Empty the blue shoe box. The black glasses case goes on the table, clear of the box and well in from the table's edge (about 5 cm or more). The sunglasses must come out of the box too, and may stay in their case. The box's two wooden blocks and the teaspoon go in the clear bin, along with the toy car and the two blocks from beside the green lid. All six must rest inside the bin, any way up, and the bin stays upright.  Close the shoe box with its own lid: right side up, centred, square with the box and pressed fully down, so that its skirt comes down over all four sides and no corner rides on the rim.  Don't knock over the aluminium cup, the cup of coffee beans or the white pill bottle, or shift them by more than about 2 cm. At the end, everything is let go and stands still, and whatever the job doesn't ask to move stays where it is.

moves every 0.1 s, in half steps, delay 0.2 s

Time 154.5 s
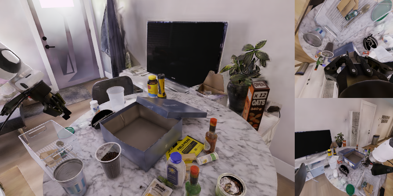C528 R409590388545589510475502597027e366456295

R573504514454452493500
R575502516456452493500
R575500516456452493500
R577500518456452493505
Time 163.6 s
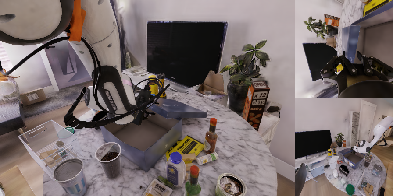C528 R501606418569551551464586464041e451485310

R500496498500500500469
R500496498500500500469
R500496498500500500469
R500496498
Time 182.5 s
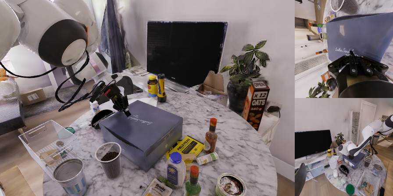C528 R467612413554572456443570543000e438500341

hold
hold
hold
hold
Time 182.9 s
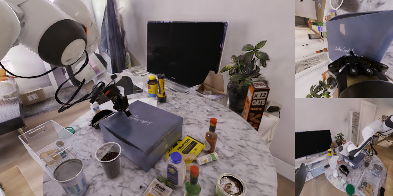C528 R468612414556571457443571543000e438500341

R500476498
R500454500
R486422503500500500522
R470394503500500500522
R446370500498502502540
R432358495496502504540
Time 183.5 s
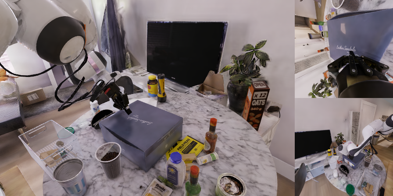C528 R467606416557571459445570544012e436497341

R424352494494500503540
R422354492492498503540
R443394488492498503540
R466434482489498505538
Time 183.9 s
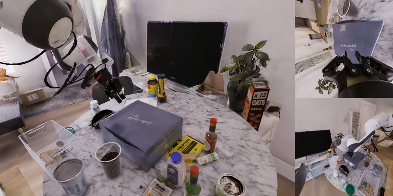C528 R458587419557571459445570546050e431489339

R486468478489500505529
R496486477489500507519
R496492477491500507510
R496492479491500507500
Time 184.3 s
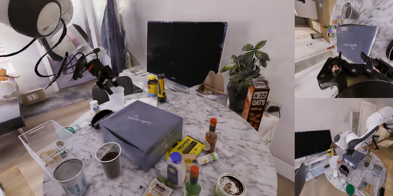C528 R454580419558571460446571546082e428485338

R498490484493500505500
R499490490496500504500
R499490494
R498492498
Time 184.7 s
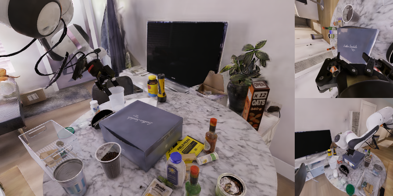C528 R454580417556570457444571543088e428485337

R498494500
hold
hold
hold
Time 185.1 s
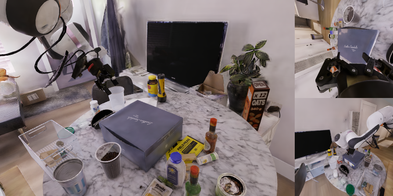C528 R454579417556571457444571543088e428484337

hold
hold
hold
hold
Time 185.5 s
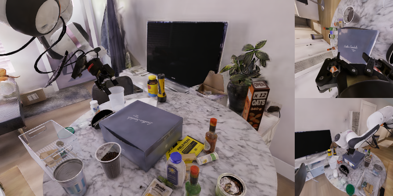C528 R454579416556571457444571542088e428484337

hold
hold
hold
hold
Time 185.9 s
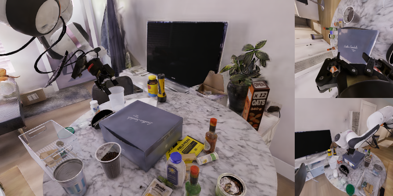C528 R454579416556571457444571542088e428484337

hold
hold
hold
hold
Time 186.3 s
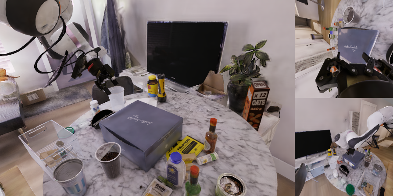C528 R454579416556571457444571542088e428484337

done
